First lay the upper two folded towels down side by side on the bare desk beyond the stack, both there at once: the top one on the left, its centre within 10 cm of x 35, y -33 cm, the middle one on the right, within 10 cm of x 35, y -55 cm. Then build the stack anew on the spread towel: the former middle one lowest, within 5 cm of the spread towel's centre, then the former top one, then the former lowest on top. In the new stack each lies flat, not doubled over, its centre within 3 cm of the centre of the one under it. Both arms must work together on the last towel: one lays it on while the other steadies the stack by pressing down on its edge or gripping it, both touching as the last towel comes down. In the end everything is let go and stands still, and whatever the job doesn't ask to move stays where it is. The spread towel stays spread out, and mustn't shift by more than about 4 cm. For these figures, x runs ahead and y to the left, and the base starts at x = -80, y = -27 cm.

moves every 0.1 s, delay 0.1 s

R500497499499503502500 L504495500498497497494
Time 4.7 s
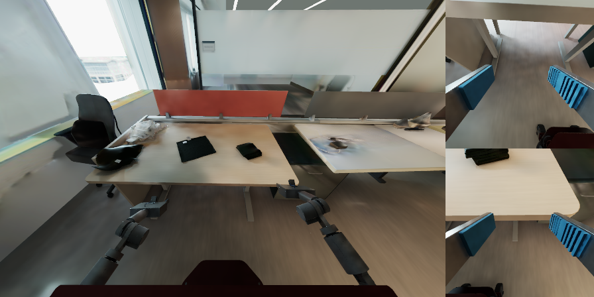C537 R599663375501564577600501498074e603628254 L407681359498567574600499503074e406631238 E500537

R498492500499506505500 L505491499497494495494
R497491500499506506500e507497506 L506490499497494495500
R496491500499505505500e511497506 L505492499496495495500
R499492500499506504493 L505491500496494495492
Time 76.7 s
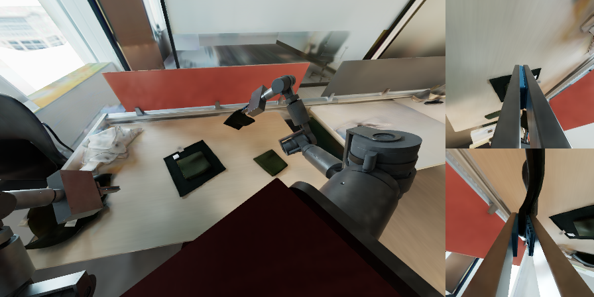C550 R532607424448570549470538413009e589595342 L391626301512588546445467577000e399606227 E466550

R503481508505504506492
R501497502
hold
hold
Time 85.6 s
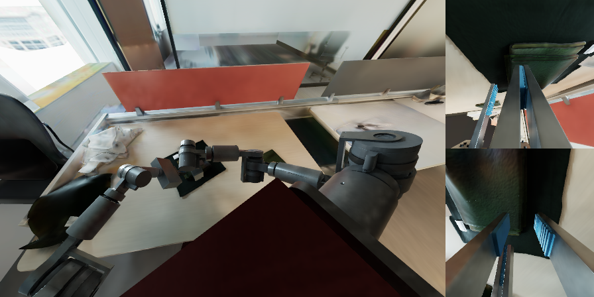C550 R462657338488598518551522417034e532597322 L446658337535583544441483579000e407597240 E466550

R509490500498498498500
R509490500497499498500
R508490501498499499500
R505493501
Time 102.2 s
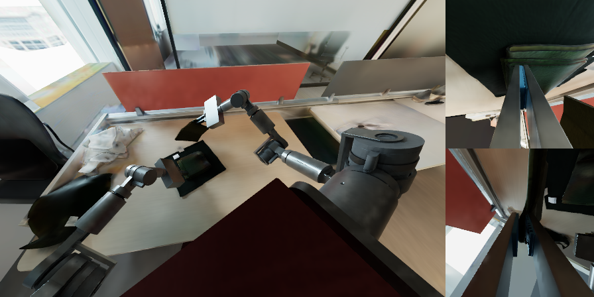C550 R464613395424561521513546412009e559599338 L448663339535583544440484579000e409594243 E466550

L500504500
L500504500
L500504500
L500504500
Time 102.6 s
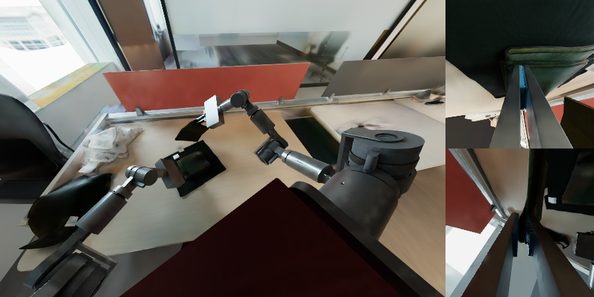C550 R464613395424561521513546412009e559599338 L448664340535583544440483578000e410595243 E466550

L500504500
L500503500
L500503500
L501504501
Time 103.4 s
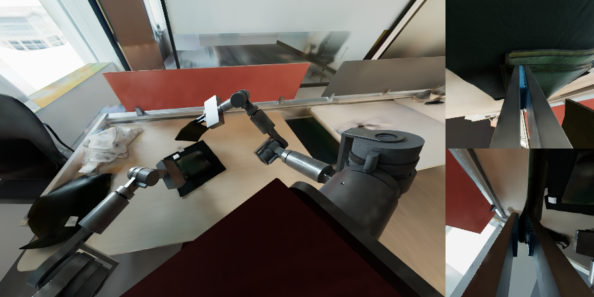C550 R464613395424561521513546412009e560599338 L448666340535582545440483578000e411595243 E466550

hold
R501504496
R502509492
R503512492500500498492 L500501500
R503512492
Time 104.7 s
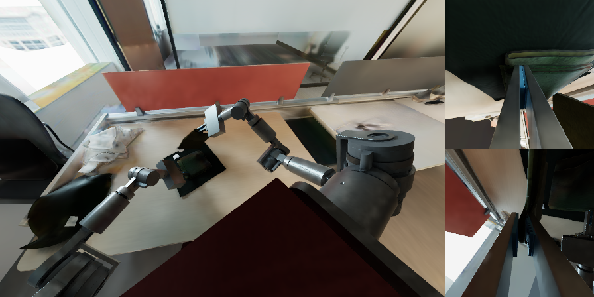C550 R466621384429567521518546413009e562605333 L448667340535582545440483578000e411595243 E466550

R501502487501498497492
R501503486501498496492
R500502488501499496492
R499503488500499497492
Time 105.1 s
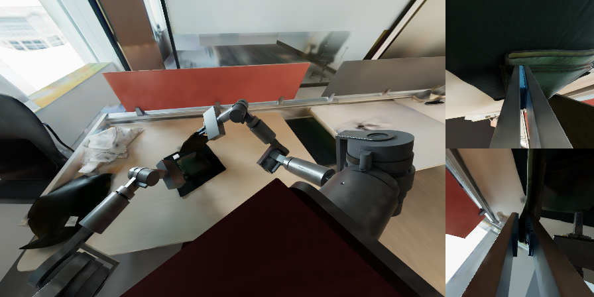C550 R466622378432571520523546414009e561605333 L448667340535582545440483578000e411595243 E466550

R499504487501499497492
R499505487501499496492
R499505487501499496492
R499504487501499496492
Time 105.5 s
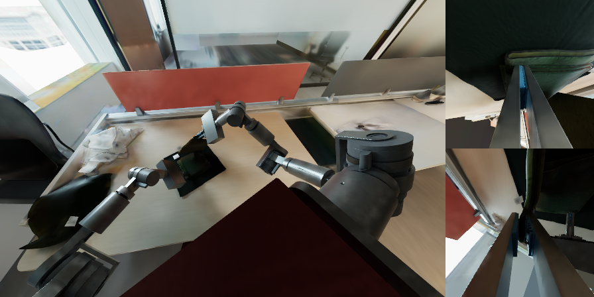C550 R466624373436574520526546415009e559606332 L448667340535582545440483578000e411595243 E466550

R499505487500499496492
R498505487501499496492
R499505488501499496492
R499506489501499496492
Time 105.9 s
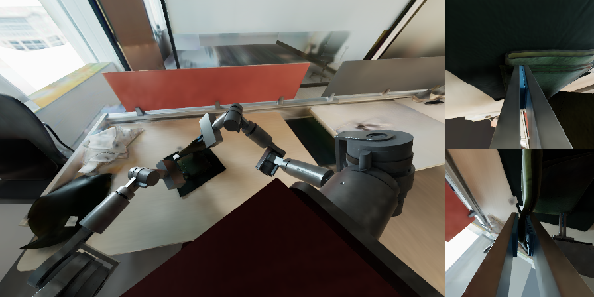C550 R465626368440577520530545416009e557606331 L448667340535582545440483578000e411595243 E466550

R498507489501500496492
R498507488501500495492e490502494
R498507488500499495492
R498507488500499496492
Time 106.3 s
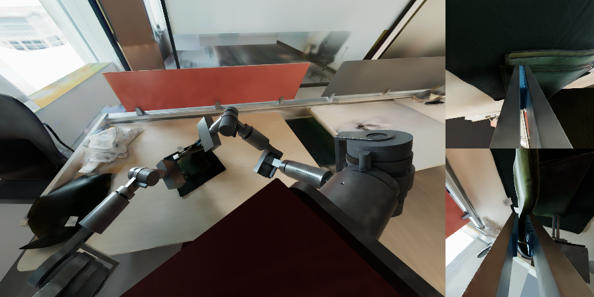C550 R465629362445581520534544417009e554606329 L448667340535582545440483578000e411595243 E466550

R498508489501499496492
R498508489501499495492
R498507489501499496492
R499508490501499496492
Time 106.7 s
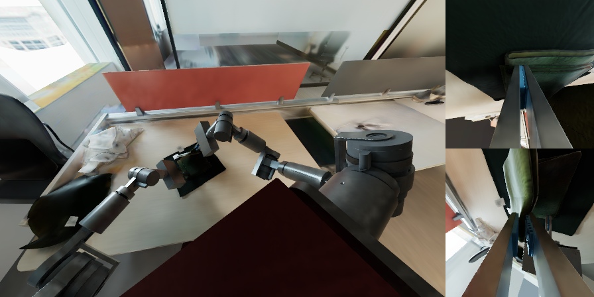C550 R464632358450584521538543418009e551606327 L448667340535582545440483578000e411595243 E466550

R499509491501499495492
R498510490500500495492
R498510491500500496492
R498510491501499495492
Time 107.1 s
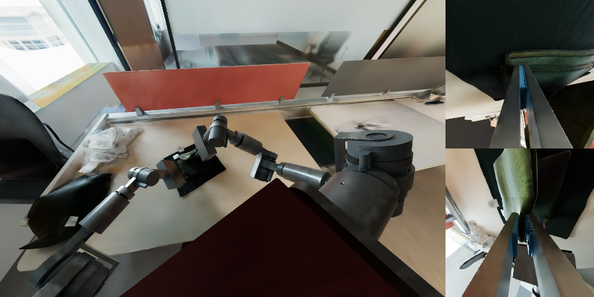C550 R463637354456587521542541419009e548606326 L448667340535582545440483578000e411595243 E466550

R499510490501499495492
R499510490501499495492
R499507494501500497492
R499508495501500497492
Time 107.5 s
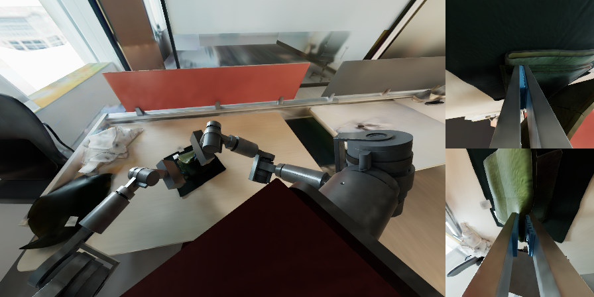C550 R463641350462590522545539420009e545606324 L448667340535582545440483578000e411595243 E466550

R499511494501500495492
R499513493500500495492
R499512493500499496492
R499512493501499495492
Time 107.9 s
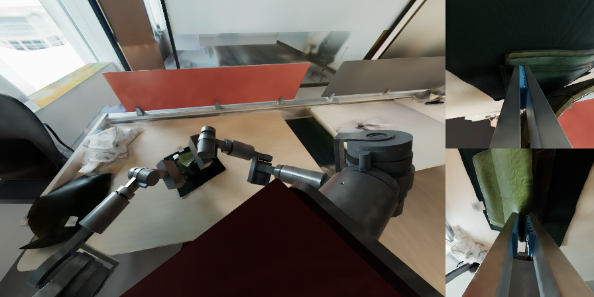C550 R463646347468592523548536420009e542605322 L448667340535582545440483578000e411595243 E466550

R499512493501500495492
R499512493501500495492
R500509495501500496492
R500510496500500497492e499496503
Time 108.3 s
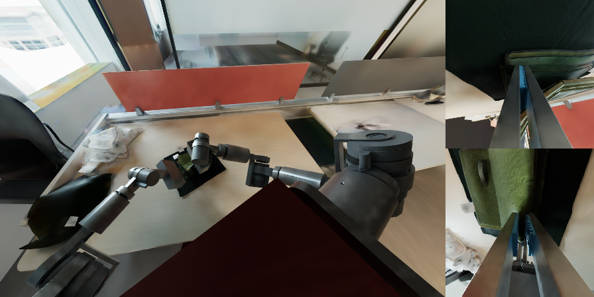C550 R462651344475594524551534421009e539605321 L448667340535582545440483578000e411595243 E466550

R500513497499500497492e499496504
R501513498499499496492
R501513497499500496492
R500513496499500497492
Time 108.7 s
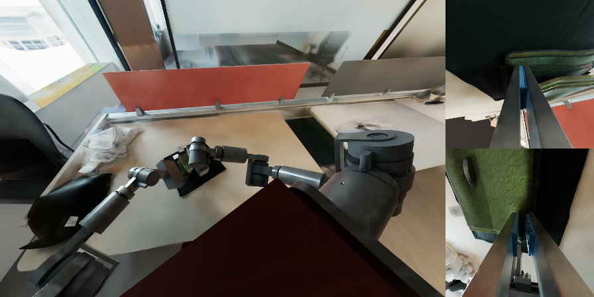C550 R463657344481596523553529420009e538604320 L448667340535582545440483578000e411595243 E466550

R500513496499499497492
R501514496499500496492
R500512496499500496492
R500505498500500498526e499496504
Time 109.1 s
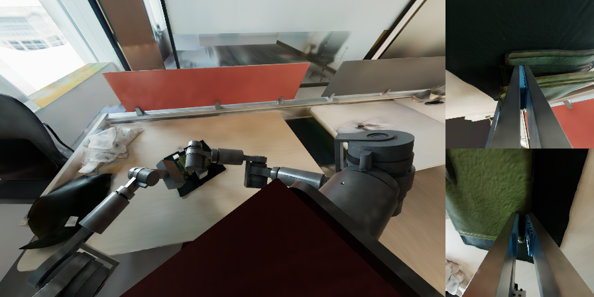C550 R463662342486597521554525420009e536603319 L448667340535582545440483578000e411595243 E466550

R500500500500500500526e502497506
R500500500500499500510
hold
hold
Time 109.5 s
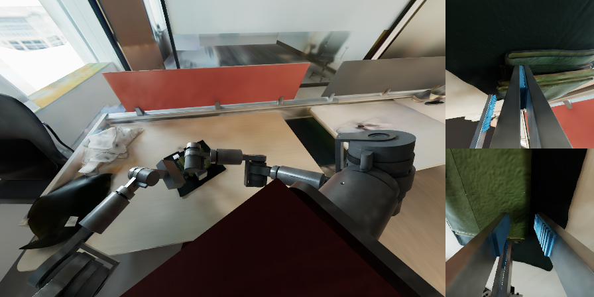C550 R463662341486597521555525420034e535602320 L448667340535582545440483578000e411595243 E466550

hold
R500494500
R500488500
R500486500
R499491500
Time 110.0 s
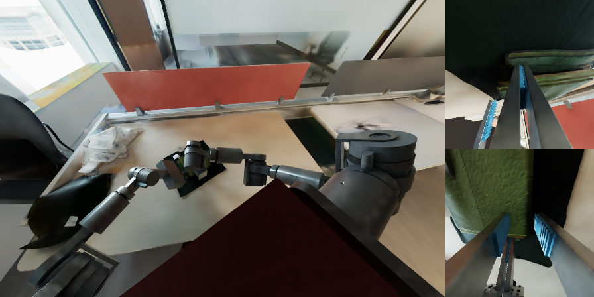C550 R463658342486597521555525421034e535601321 L448667340535582545440483578000e410595243 E466550

R499477500 L494485496
R500459500 L488470493
R511454501 L481464489
R522454500 L477459487
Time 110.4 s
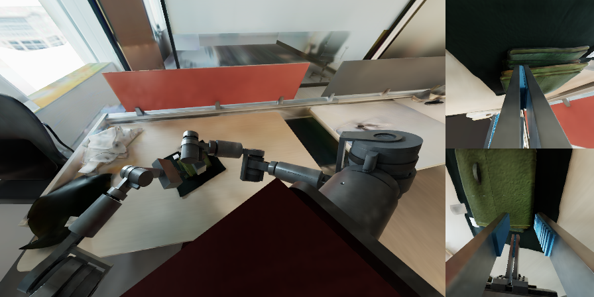C550 R466641341486597521555525421034e533596325 L443654336535583544441483579000e402595240 E466550

R525455501 L475458486
R525455501 L475457486
R514475501 L486476493
R503495501 L496495499e501502499
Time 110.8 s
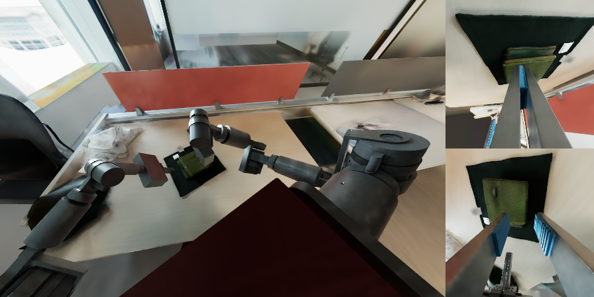C550 R473627342486597521555526421034e534593328 L434640332535582545440482578000e395593238 E466550

Le504504500
hold
hold
hold
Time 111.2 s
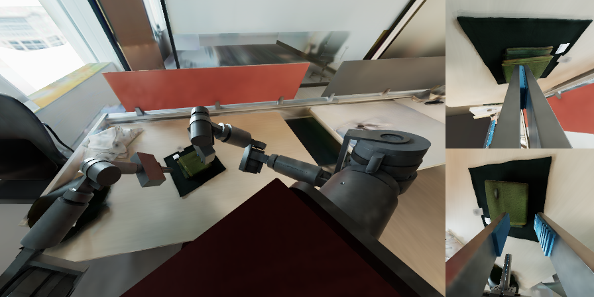C550 R474627342486597521555525421034e534592329 L434641332535583544440483578000e395593238 E466550

hold
hold
hold
hold
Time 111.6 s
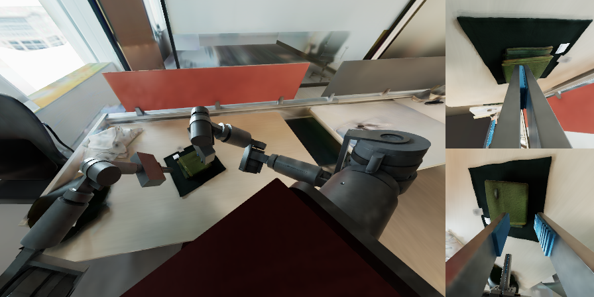C550 R474627342486597521555525421034e534592329 L434641332535583544440483578000e395593238 E466550

hold
hold
hold
hold
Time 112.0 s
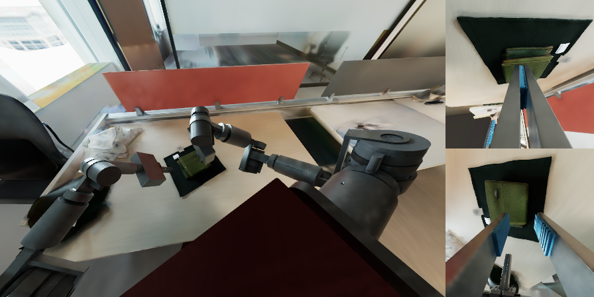C550 R474627342486597521555525421034e534592329 L434641332535583544440483578000e395593238 E466550

hold
hold
hold
hold
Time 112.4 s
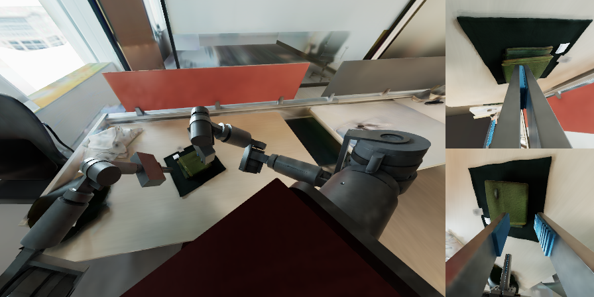C550 R474627342486597521555525421034e534592329 L434641332535583544440483578000e395593238 E466550

done
